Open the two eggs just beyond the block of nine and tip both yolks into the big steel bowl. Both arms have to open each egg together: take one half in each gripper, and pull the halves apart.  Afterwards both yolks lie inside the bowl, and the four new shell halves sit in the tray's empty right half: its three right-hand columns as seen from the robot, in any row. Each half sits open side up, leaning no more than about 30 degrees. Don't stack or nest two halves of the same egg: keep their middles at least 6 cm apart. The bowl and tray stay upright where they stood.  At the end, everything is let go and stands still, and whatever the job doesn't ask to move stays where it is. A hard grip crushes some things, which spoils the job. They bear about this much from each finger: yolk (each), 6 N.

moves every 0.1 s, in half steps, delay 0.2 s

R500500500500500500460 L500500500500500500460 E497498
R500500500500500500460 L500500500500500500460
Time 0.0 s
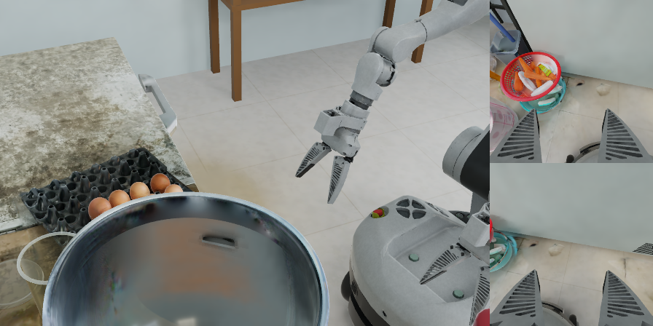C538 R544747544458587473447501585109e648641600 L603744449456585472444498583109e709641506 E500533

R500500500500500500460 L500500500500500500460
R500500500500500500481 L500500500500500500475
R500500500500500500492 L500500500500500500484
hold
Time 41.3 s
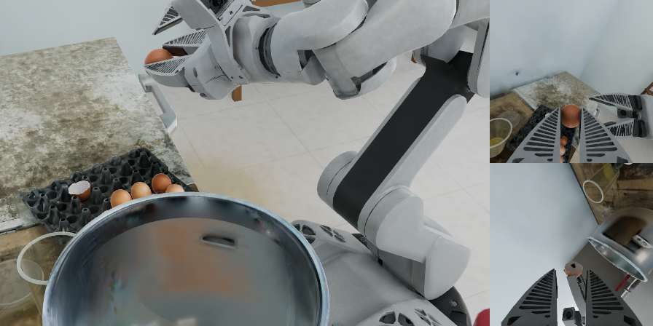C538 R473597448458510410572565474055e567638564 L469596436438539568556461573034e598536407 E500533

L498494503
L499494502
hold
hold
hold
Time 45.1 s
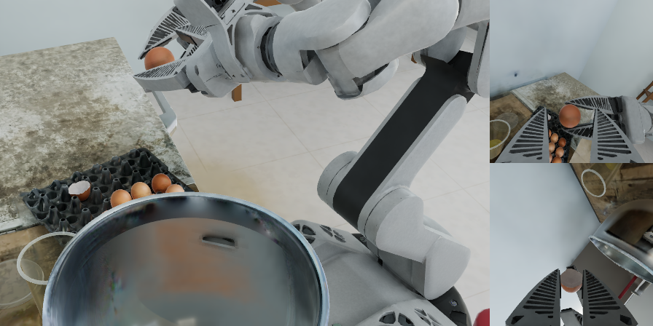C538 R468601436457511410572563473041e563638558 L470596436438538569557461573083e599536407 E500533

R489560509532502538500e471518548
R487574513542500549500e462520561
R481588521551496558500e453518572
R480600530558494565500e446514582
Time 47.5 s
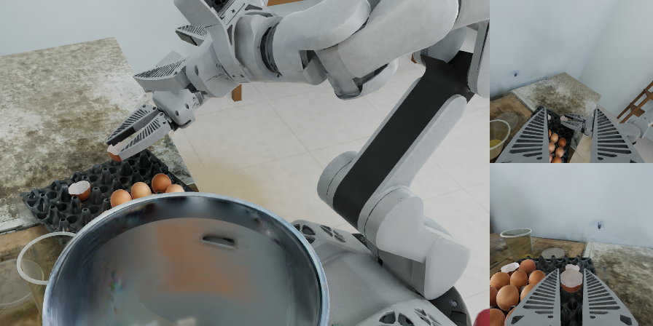C538 R436671485425536444441501580041e523627615 L470596436438538569557461573083e599536407 E500533

hold
hold
R496514499501500503500e505504496
R490546501499500504500e516514487
R495566497496500507500e525522481
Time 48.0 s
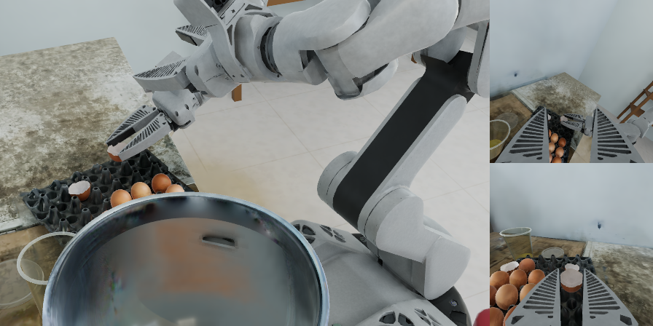C538 R435675486425536445440498580041e525628614 L470596436438538569557461573083e599536407 E500533

R501554496496498507500e522518481
R499518494e511510491
R498496496
R499494497
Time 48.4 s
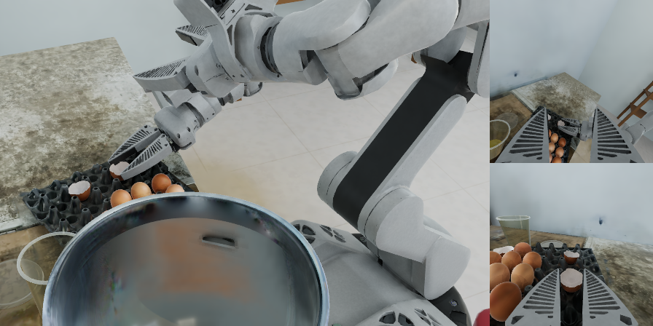C538 R435684485424533444439497580041e527630612 L470596436438538569557461573083e599536407 E500533

R498494499
R500494500
R500496500
hold
hold
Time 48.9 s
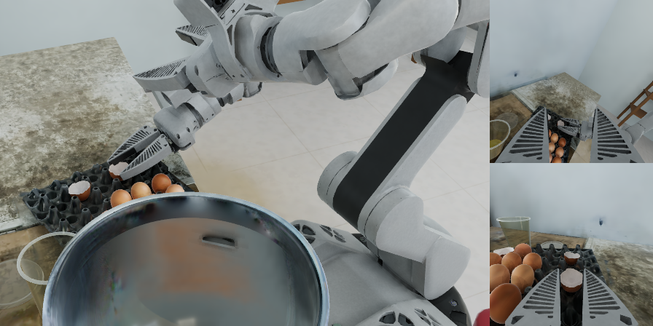C538 R435683485424532443439498580041e527630611 L470596436438538569557461573083e599536407 E500533

hold
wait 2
R502500501498500499516 L500500500500500500466
R504500501498502499516 L500500500498500499466
R503502502501502498509 L500500500498500499485
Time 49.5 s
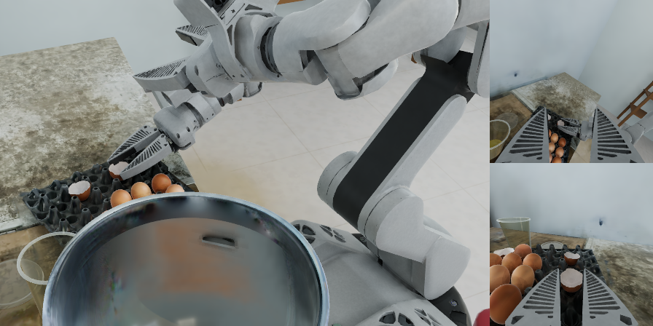C538 R435683485424532443439498579047e527631612 L470596436438538569557461573065e599536407 E500533

hold
R503506502
R502508504
R501508503
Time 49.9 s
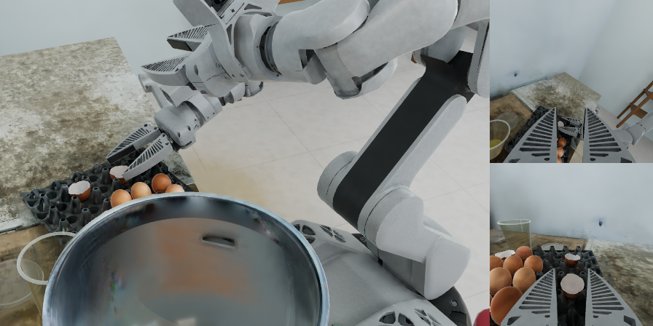C538 R435682485424532443440499580055e528631612 L470596436438539569557461573049e598536407 E500533

R502506501
R502504501
hold
hold
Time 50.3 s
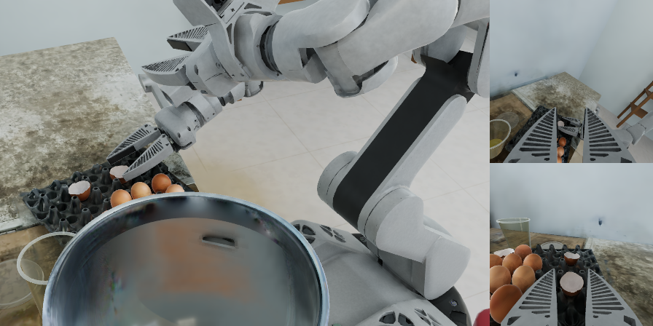C538 R435683485424532444440498580055e529631611 L470596436438539568556461573049e599536407 E500533

R501494498496502499500e509504497
R504474493484510499500e534518484
R502448497471524497500e566532469
R499436516459536492500e592538455
R495438544456544490500e611532449
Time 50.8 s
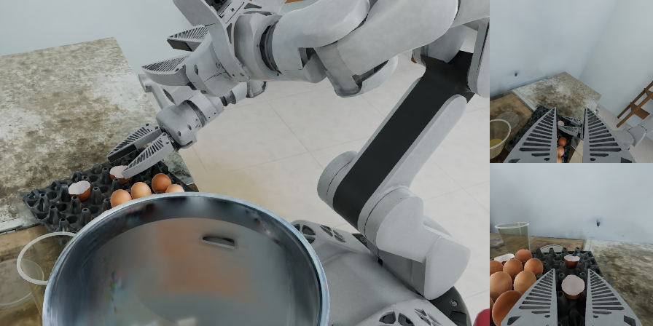C538 R435677486418527449450510586055e538634607 L470596436438539568556461573049e599536407 E500533

R494454578459550490500e619524444
R495474598466550490500e612512447
R499488595474542492500e592502455
R502496566483528493500e558498471
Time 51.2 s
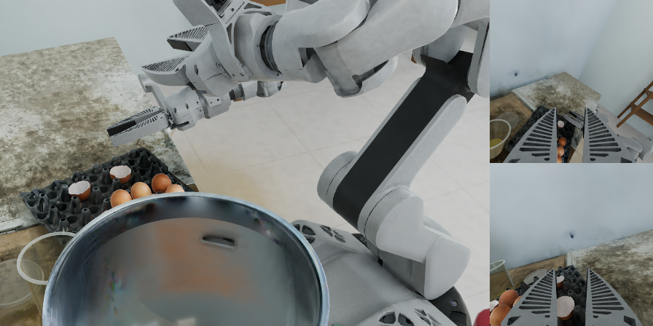C538 R432669499407522470478533592055e554639599 L470596436438539568556461573049e599536407 E500533

R503498531492514497500e525498488
R499492509
R498492503
R498492503
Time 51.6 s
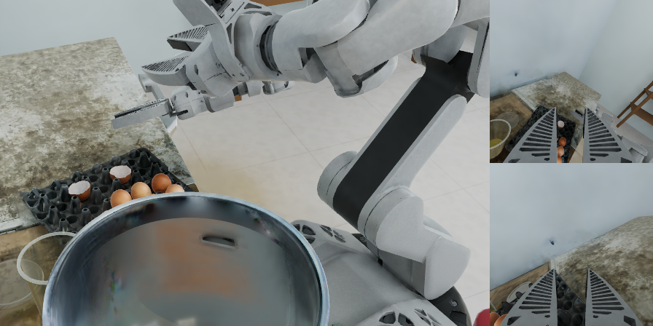C538 R433669507405524480491539592055e563639594 L470596436438539568556461573049e599536407 E500533

R498490503
R499490502
R499494502
hold
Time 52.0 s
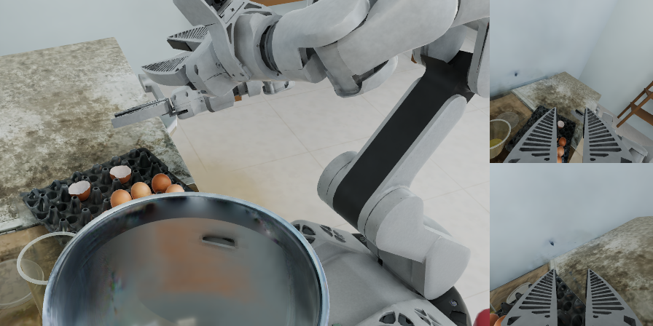C538 R432668508405523480491539591055e563639594 L470596436438539568556461573049e599536407 E500533

hold
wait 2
L494504498e496500499
L479520496498494496500e483500501
L461544493495490489500e467500502
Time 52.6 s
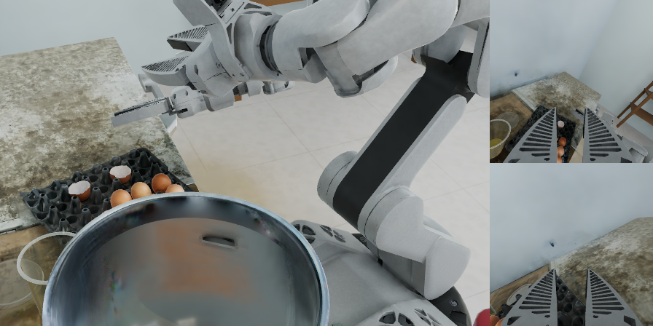C538 R432668508405522480491540591055e563639594 L469597436438540567555462574049e596536407 E500533

L447566496492488483500e448500506
L435584497489484481500e433502511
L430602501484484477500e422506516
L433618506482484473500e412510521
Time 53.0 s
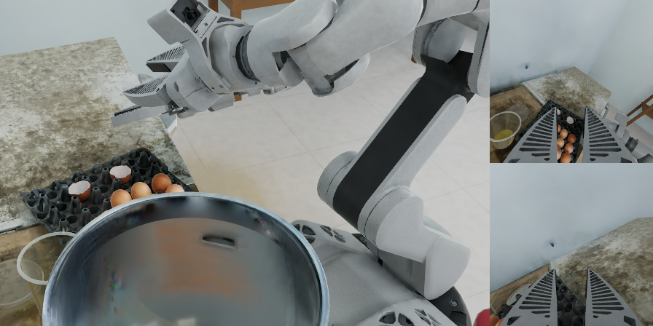C538 R432668508405522480491540591055e563639594 L459608434436550558545462581049e588536409 E500533

L441628513480484472500e405516528
L451634520478486471500e405520535
L461632530476488472500e405526542
L474628536476490472500e410528546
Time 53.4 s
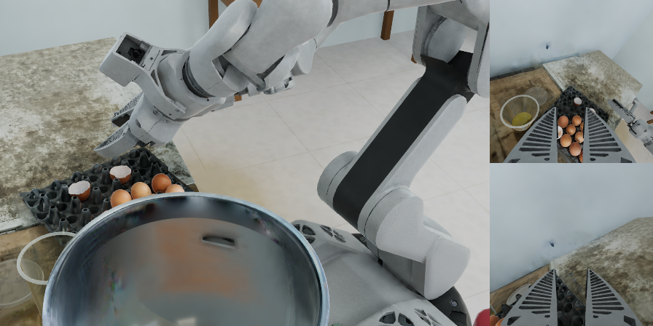C538 R432668508405522480491540591055e563639594 L445637433443573538525472593049e569539415 E500533

L487618544476492475500e416532550
L498608547477496477500e425532551
L504592548478498478500e434532552
L508576546482500481500e444530549
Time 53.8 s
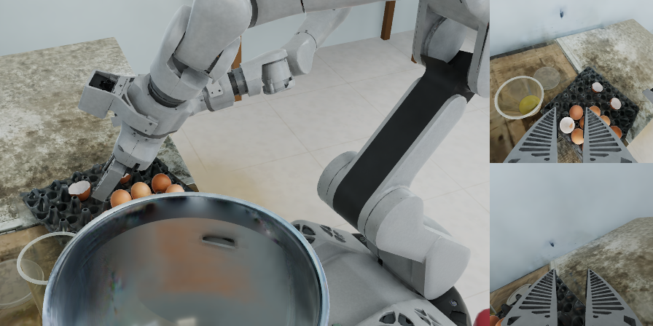C538 R432668508405522480491540591055e563639594 L442659439455587519515487598049e554544424 E500533

L512562544486502486500e457526543
L512544537489500491500e470520531
L509526523494500494500e482512519
L506514513e492508509
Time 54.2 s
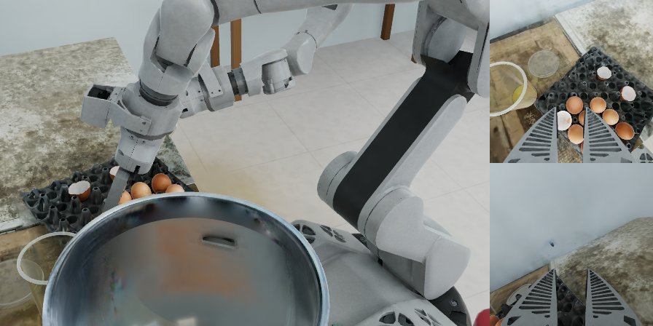C538 R432668508405522480491540591055e563639594 L444669444462592509514496599049e546547431 E500533

L503506507
L502504504
L502502504
L501502506
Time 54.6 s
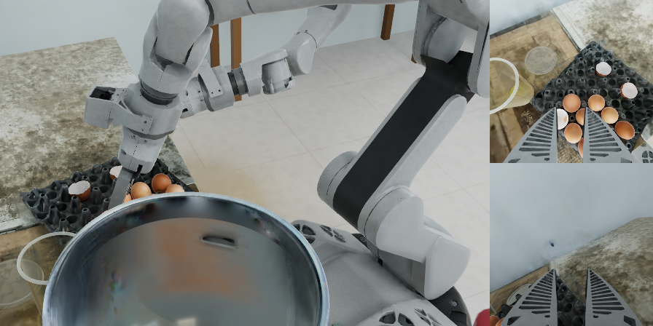C538 R432668508405522480491540591055e563639594 L444671445464593508515497599049e544548432 E500533

L501502506
L499502504
hold
hold
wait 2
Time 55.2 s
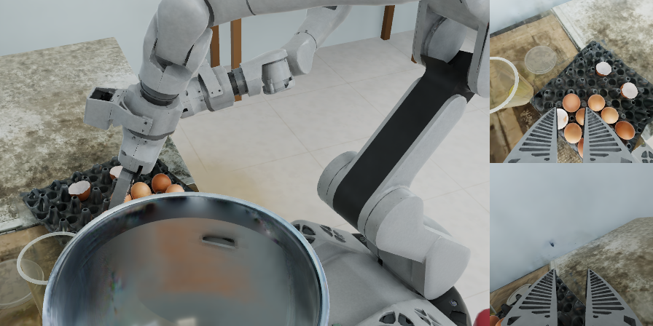C538 R432668508405522480491540591055e563639594 L444671446464593508514497599049e543550434 E500533

L486524503498498499500e485518516
L464570507496496502500e465552542
L463584512495496504500e465562546
L481550511e481536526
L493516503
L497502493
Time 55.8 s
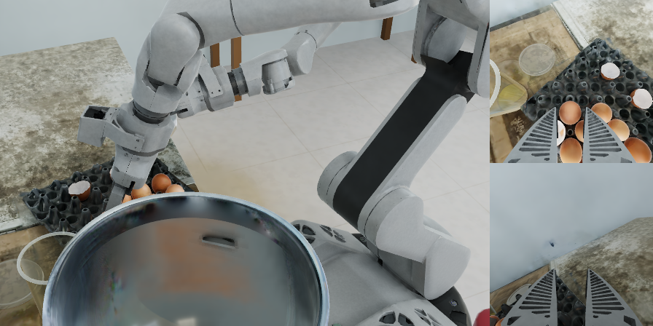C538 R432668508405522480491540591055e563639594 L439682448462592506512498599049e539556439 E500533

L496500492
L496500492
L497500493
L498500496
L498500496
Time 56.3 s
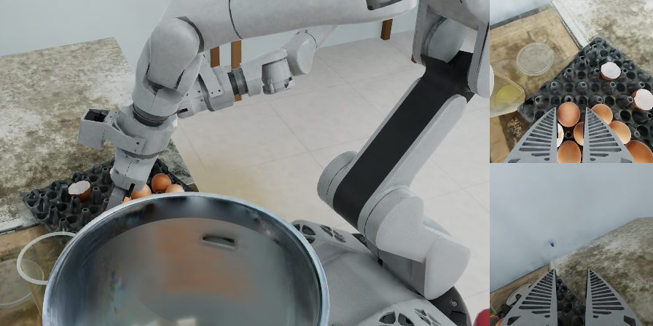C538 R432668508405522480491540591055e563639594 L439682448462592506512498599049e539557439 E500533

L499500494
hold
hold
hold
